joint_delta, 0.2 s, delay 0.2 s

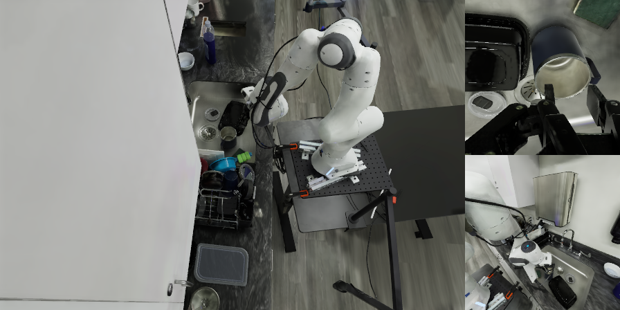R joints -79 21 44 -156 22 190 -41, 385 -255 200, 35 -5 -94, 37 93 9, 36. Camera 524 559 1489, -5 -44 -89, -99 12 0

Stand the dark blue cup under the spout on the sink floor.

R614619384600486559435499
